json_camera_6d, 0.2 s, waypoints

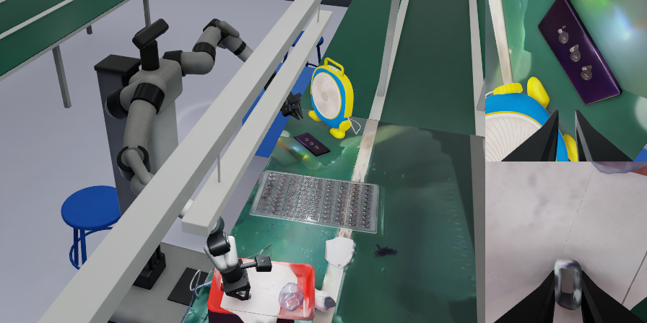R 4 378 1515, 33 75 58, 16 56 -81, 22. L 251 -196 2340, 55 74 38, -81 38 44, 15. Camera 1285, 0 -83 -56
{"right": {"position": [0.004, 0.378, 1.515], "rotation": [0.931, -0.360, -0.063, 0.161, 0.559, -0.813], "gripper": 0.022}, "left": {"position": [0.251, -0.196, 2.340], "rotation": [-0.181, 0.557, -0.810, -0.813, 0.379, 0.442], "gripper": 0.015}}

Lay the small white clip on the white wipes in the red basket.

{"right": {"position": [0.005, 0.382, 1.515], "rotation": [0.930, -0.361, -0.070, 0.154, 0.555, -0.818], "gripper": 0.011}, "left": {"position": [0.251, -0.195, 2.340], "rotation": [-0.181, 0.557, -0.810, -0.813, 0.378, 0.442], "gripper": 0.016}}
